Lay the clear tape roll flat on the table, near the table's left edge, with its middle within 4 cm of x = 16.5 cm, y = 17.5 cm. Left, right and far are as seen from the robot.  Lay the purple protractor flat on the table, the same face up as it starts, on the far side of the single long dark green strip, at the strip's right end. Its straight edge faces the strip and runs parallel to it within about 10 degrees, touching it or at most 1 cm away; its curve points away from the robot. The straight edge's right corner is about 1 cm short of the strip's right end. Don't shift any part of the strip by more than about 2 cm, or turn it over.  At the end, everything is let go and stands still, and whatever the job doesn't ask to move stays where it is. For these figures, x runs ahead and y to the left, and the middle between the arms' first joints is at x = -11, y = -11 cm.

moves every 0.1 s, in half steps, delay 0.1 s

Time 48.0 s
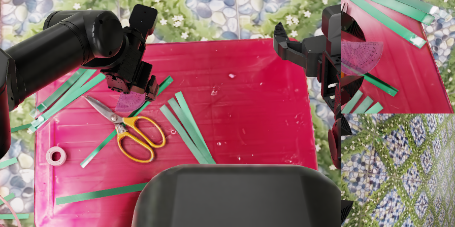C577 R566732355484556581598497522094e585698224 L484781330502600499595498470057e442665289

L468488534506492502490
L476488533506490500490e495470516
L478488531506490500490e495470514
L480488533506492500490
L480488531506490500490
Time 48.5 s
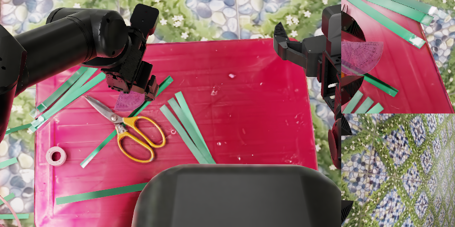C577 R566732355484556581598497522094e585698224 L484780330501600499595499468057e443660292

L478488531506490500490
L483492521504494500490
L491496511
L495498508
L498498506
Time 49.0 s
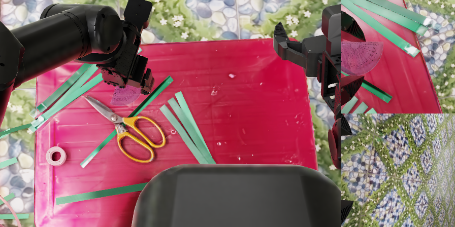C577 R566732355484556581598497522094e585698224 L481779334501600502596500472057e442658293

hold
hold
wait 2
L503500486500482500490
L506500472500466500490
L511502461498462498490
